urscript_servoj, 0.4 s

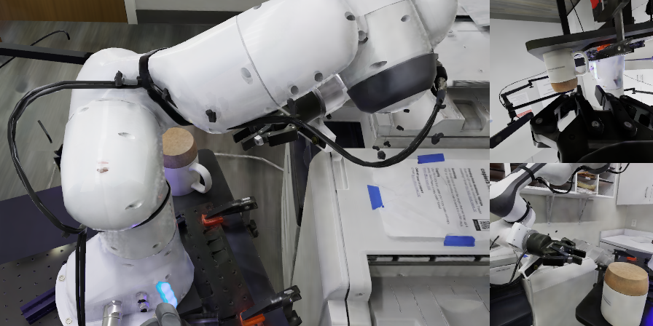R joints -13 62 42 -103 -8 72 -136, 237 197 127, -97 -21 -14, 18 -96 21, 31. Camera -11 -460 839, 24 63 -74, 93 -36 0
servoj([-0.2346, 1.0879, 0.7304, -1.7973, -0.1344, 1.2653, -2.3673])
rq_move(165)

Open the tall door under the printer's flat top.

servoj([-0.4248, 0.7188, 0.7305, -2.0755, 0.0116, 1.6625, -2.0734])
rq_move(141)
